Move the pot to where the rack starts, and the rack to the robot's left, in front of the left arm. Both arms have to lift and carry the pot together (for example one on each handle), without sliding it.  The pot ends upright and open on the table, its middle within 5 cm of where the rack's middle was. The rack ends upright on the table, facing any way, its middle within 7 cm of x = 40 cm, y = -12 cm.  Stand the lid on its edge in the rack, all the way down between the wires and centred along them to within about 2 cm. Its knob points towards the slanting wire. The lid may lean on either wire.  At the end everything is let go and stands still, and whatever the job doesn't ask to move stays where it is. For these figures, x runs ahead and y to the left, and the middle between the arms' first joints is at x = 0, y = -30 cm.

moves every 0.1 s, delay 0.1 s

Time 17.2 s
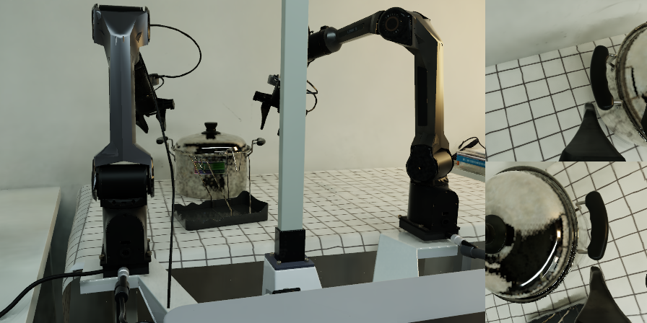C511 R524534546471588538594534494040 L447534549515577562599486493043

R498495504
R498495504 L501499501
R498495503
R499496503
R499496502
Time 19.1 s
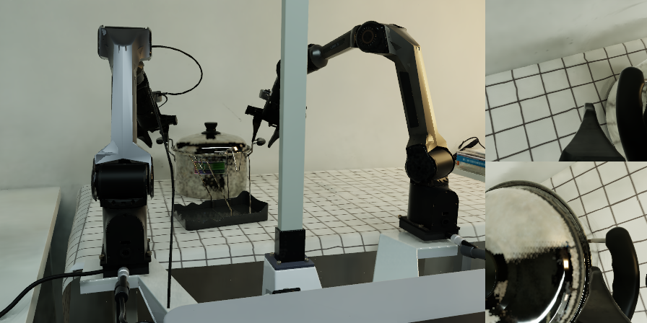C511 R518545558468587537593536496040 L447546561515578560599485495043

R500502501500500500460 L502497504502498500460
R501503501500500500475 L499497503502498501474
R501503500499500499476 L498497503502498501476
R501503500499500499476 L498497503502498501476
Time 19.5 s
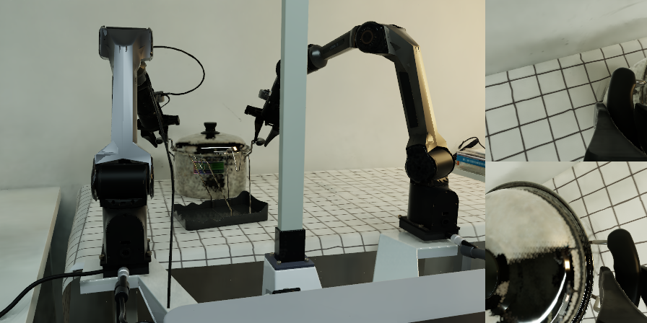C511 R518545559467587538593537497024 L448546562516578560599484494025

R501503500 L498498502501498501476
R501498500 L498493502
R501493499 L498488502
R501476499 L498471502
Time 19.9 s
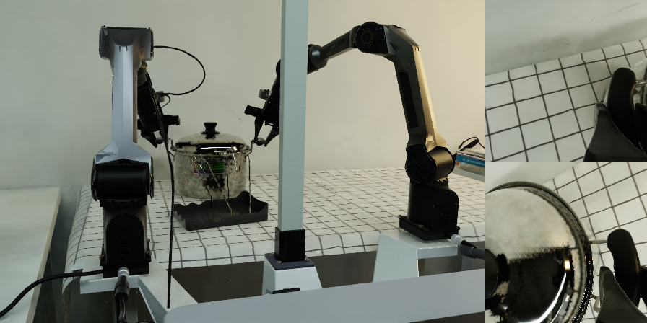C511 R518545559467587538593536497024 L448546562515578560599485495025

R502459498 L499454502
R502463498 L499457502
R502474499 L499466502504500500490
R502484498 L499476502504501500490
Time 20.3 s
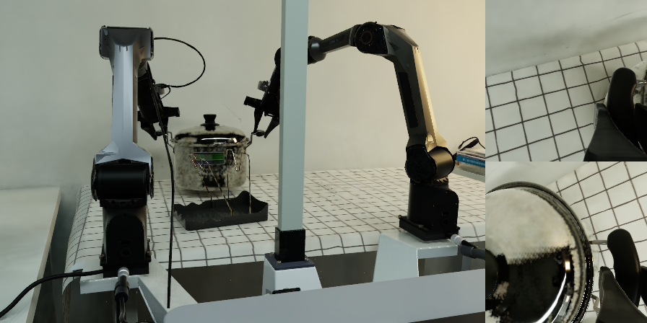C511 R518538559468588536594535496024 L448540562514580558599485496025

R502488498 L499480502504501500490
R502488498 L499480502504501501490
R502487498 L499480502504501501490
R501489499 L499481502504500500490
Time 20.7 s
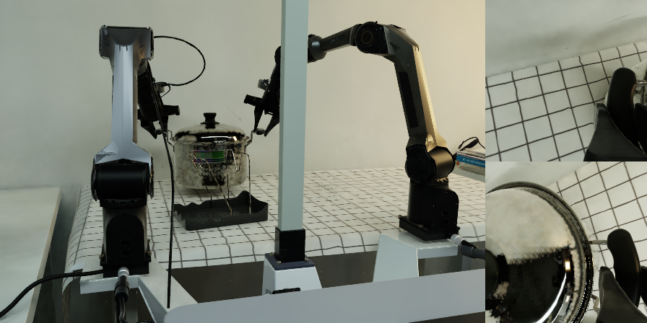C511 R518537559469588536594535496024 L448539562515580558599485496025

R501491500 L499484502504500500490
R500496500 L498490502503500500490
L498495501
L498497501
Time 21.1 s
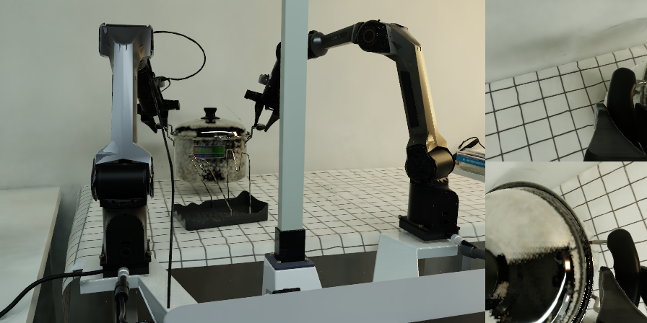C511 R518534559468587537593536496024 L448536562515579560599485495025

L499498501
L499499501
hold
R512501500 L510498502
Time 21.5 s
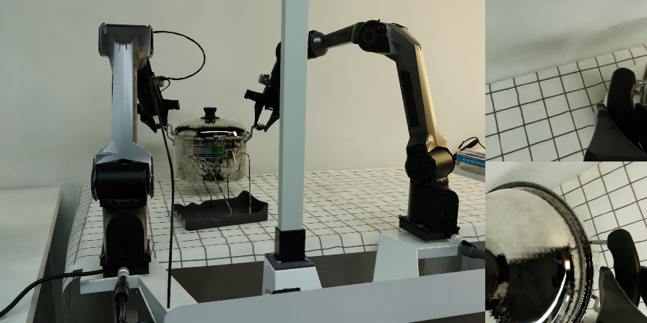C511 R518534559468587537593536496024 L448535562515578560599485495025

R523501501 L521498502
R535502502 L534498503
R543502504 L541499504
R536504504 L534501503
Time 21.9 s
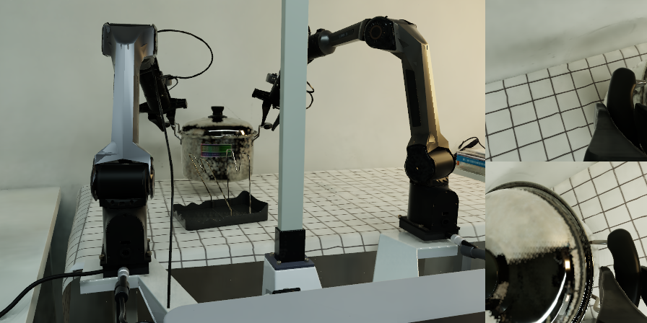C511 R525533559468587537593536495024 L455534563515578560599485494025

R536505503 L534502502
R538505503 L536502503
R543505504 L542501503
R531503504 L530501503
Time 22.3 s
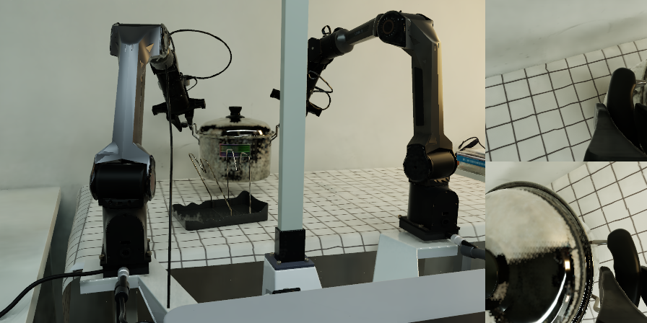C511 R537533560468587537593536495024 L467535563515579560599485494025

R532503504 L530500504
R536504504 L534501505
R544505504 L542502505
R532505503 L530503504
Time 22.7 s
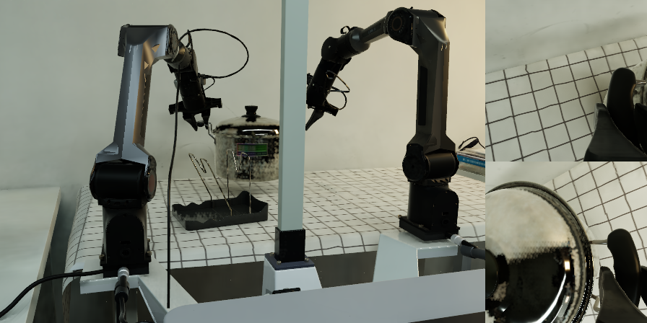C511 R548533561467587537593537496024 L479534564515578561599486495025

R532505503 L530503503
R536505502 L533502503
R544505503 L541502504
R532505501 L530503503
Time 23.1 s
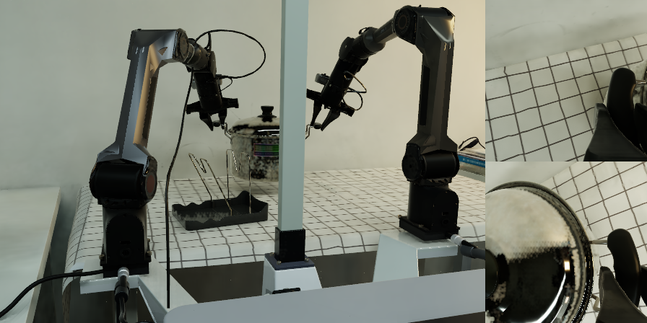C511 R559533562467587537593537496024 L490534565515578561599486495025

R532505501 L529503502
R535505502 L532502503
R543504503 L540501503
R532504502 L529502502
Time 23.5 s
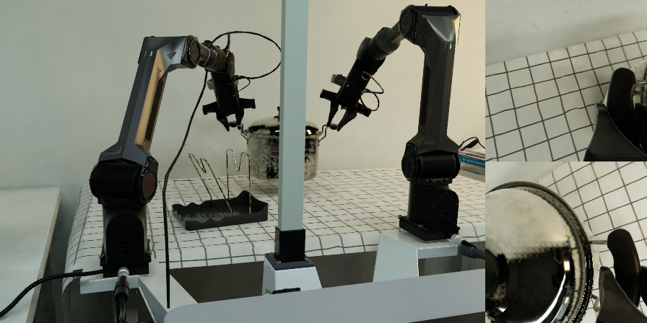C511 R571534562467587537593537496024 L501534566515578560599486494025

R531508502 L528506502
R531512502 L527509502
R532514502 L529511503
R528514502 L524512502
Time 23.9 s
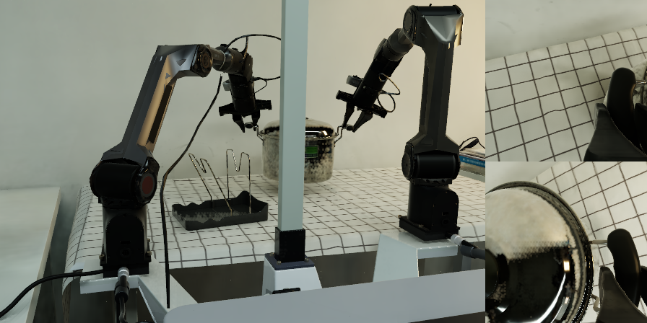C511 R582535563467587537593537496024 L512535566515578561599486494025

R518517502 L515515501
R510520502 L506517501500498502490
R506520502 L502518501500498502490
R505518503 L501517502
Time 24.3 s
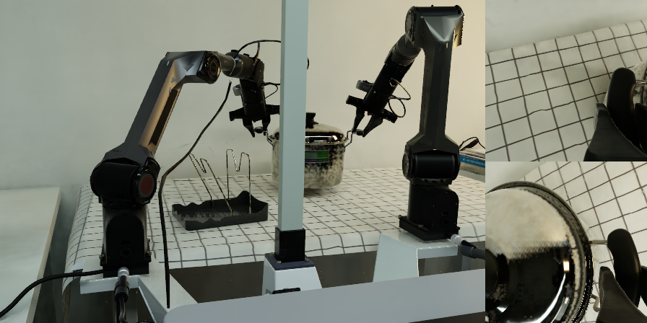C511 R587538563467587537593537495024 L518539566515578560599486494025

R505515503 L501515502
R504515503 L500514502
R503515502 L499514502
R502515502 L499514502
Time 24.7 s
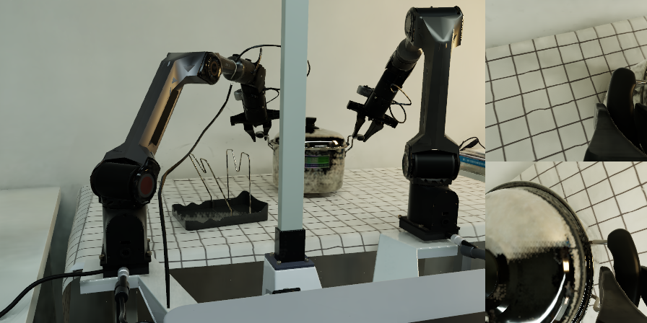C511 R588541563467587537593537496024 L518542566515579560599486494025

R502514502 L499514502
R502512502 L499511502
R503509502 L499509502
R502507502 L498507502
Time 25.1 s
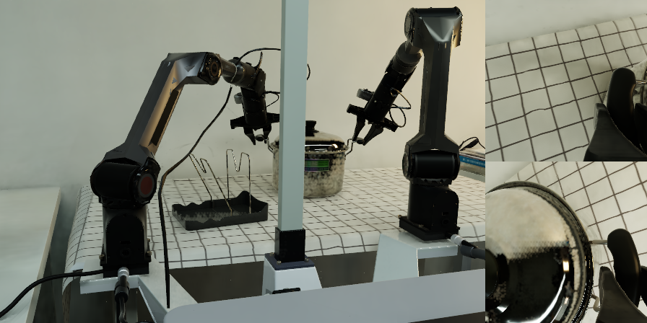C511 R588544563467587537593537496024 L518544566515578560599486494025

R502507502 L498506501
R502507502 L498507501
R502507501 L498506501
R502506500 L498505501
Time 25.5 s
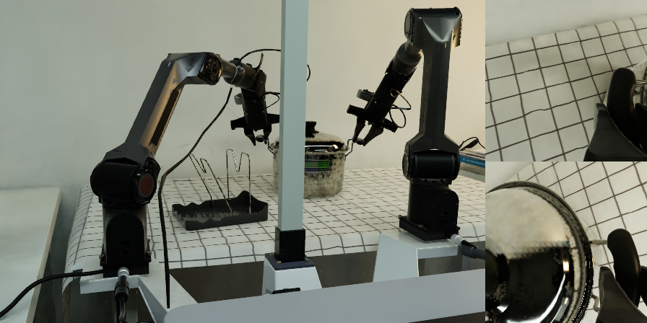C511 R588544563467587537593537496024 L519545566514578561599486495025

R501504499 L498503501
R501503499 L498503500
R500503499 L497503500
R500503499 L498503500
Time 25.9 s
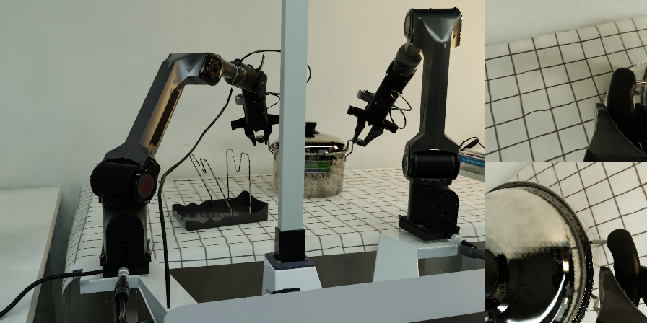C511 R588545564466586538593538497024 L519545566514578561599486495025

R500503499 L498503500
R500502499 L498502500
R500502499 L498502500
R500502499 L498502500
R500502499 L498502500
R500502499 L498502500
L498502500
L498502500
L498502500
L498502500
L498502500
L499502500
L499502500
L499501499
R500501499500500500520 L498501499499500501520
R500501499500500500520 L499502499499500501520
R500501499500500500516 L499502499499500501516
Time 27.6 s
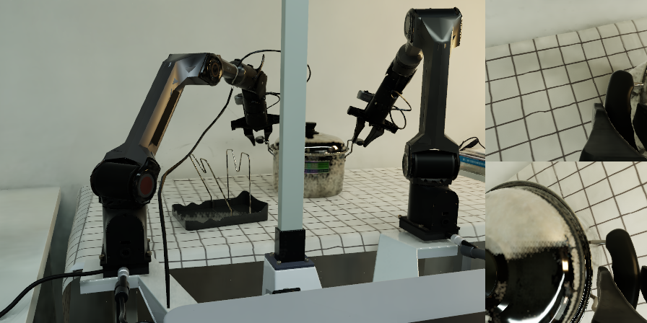C511 R588545563466587537593537496034 L517544568513577562599486497035

R500496503 L508506493498503501500
R500494505 L511507492498503501500
R500494505 L509506493498503501500
R500494505 L507506493498502501500
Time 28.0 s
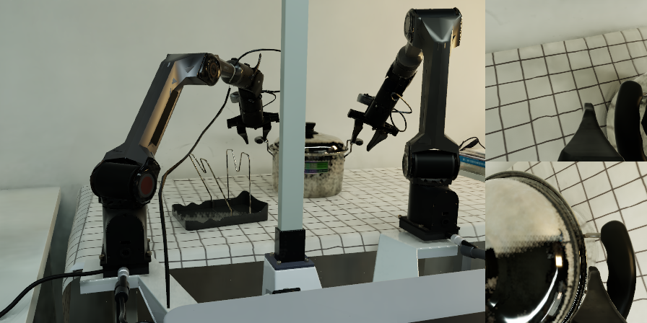C511 R589547562467587535593537496043 L516543569512577563599486499044

R506479496 L504490482
R512464488 L499473472
R508456471503499498500 L496460460500499498500
R501455457505497494500 L494454453500497496500
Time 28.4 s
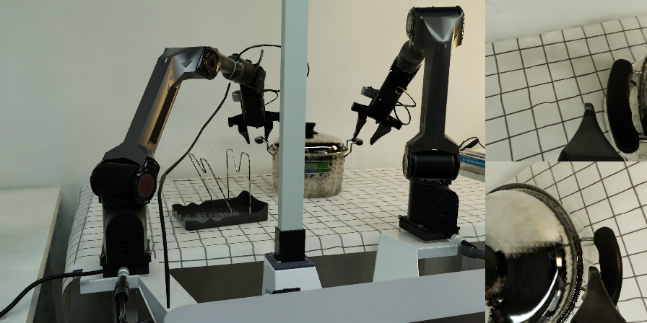C511 R591540561467586539593537497043 L516541562512579561599487497044

R494468452508497492500 L494464453500495495500
R491482452508497491500 L493475457499494495500
R489490454509497491500 L493482460498493495500
R492494469507498493500 L495488472499494496500
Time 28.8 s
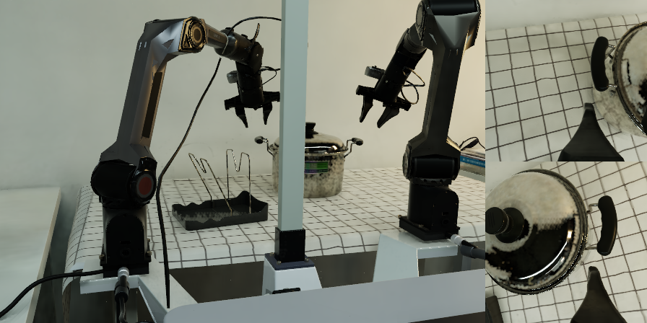C511 R591528547474585546596528503043 L514528546513578561598483501044

R495496472508498494500 L493489471499494496500
R496497469510498494500 L491490467499494496500
R496498464512497493500 L489489462499494495500
R497498473509498495500 L492491472499495496500
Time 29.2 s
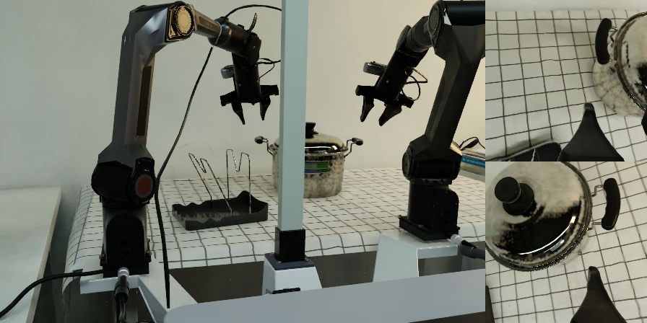C511 R589526536478581554598521508043 L512525535512579560597479508044

R498501475510498495500 L490493472499495496500
R499503474511497495500 L487495467499494496500
R499505470513497495500 L485495461499494495500
R500504478510498496500 L489496472500495496500
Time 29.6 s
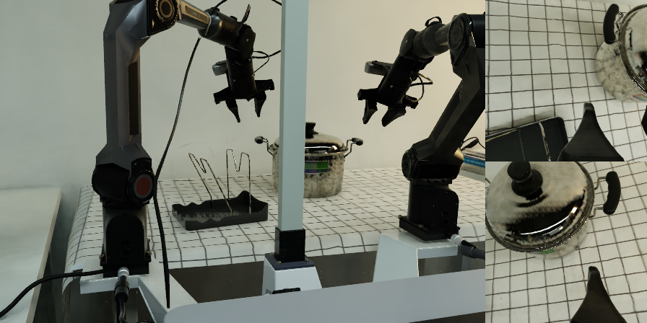C511 R588526527481575564598514513043 L509522524513579559596475513044

R501506481510498497500 L487498472500495496500
R502507481512497497500 L485501469499494496500
R502510478513496496500 L482501464499494496500
R501508483511496497500 L487500473500495497500
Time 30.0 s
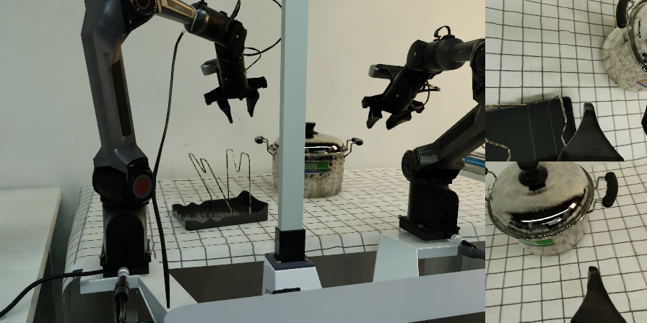C511 R588528520482566573598508517043 L504522513513579559594471519044

R501509486511496497500 L485503473500495497500
R501511487512496498500 L483506471499494496500
R501513486514495498500 L479508466499493495500
R500511490511496498500 L484506475499495496500
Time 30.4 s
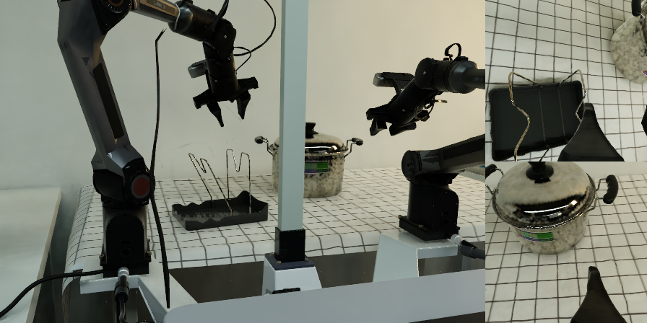C511 R589531515481556580598503522043 L499523502513579559591467524044

R500506495506498499500 L483508475499495497500
L481511473500495496500
L479514470499494496500
L483511477499494497500
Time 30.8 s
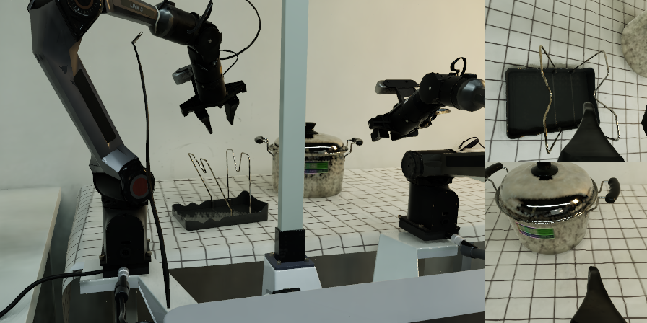C511 R589533513480551583597499524043 L493526493513579559588463529044

L486510482500495497500
L487510485500496497500
L487511486500496498500
L490509488500497498500
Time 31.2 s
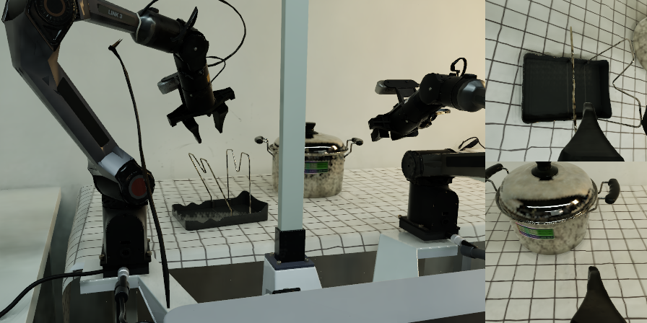C511 R589533513480551584597499524043 L487530486513580559585461534044

L492507491500497498500
L493505493
L494505494
L495505495500498499500
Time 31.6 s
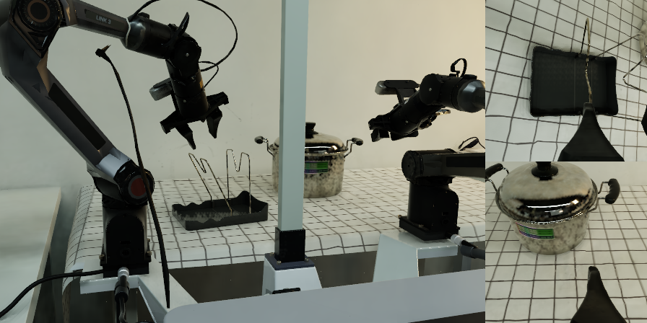C511 R589533513480551584597499524043 L485532482513579559584459536044

L494505495
L494504495
L495503496
L497502498
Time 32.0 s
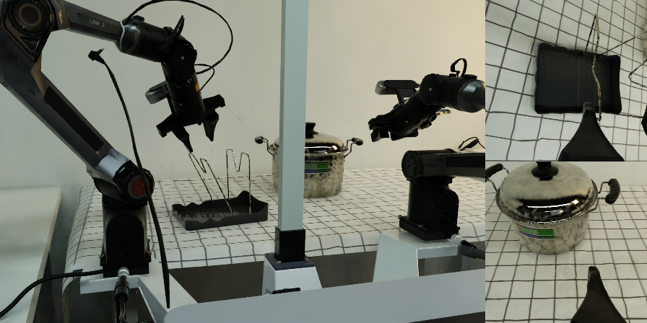C511 R589533513479551584597499524043 L483533481513579559583458537044

L498501499
hold
hold
hold
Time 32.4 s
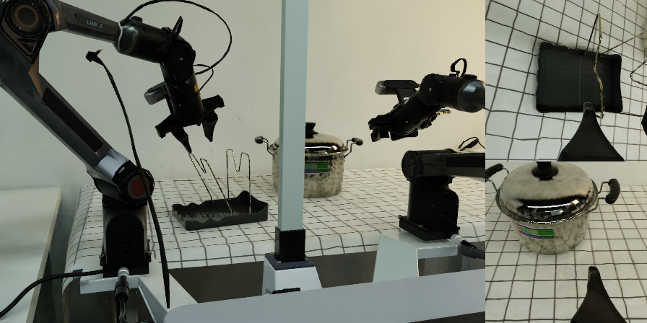C511 R589533513479551584597499524043 L483533480513579559583458537044

hold
hold
hold
hold
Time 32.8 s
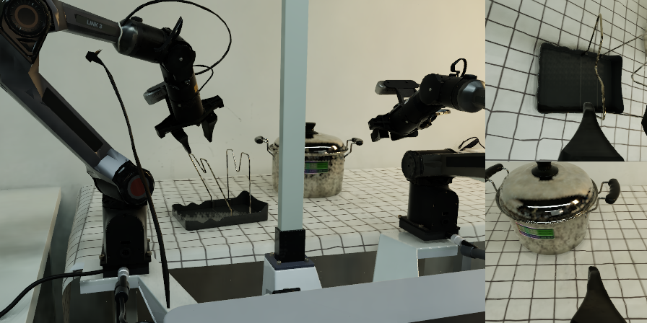C511 R589533513479551584597499524043 L483533480513579560583458538044

L503513509
L505525517
L506523518
L507524520501501499500
L508525522
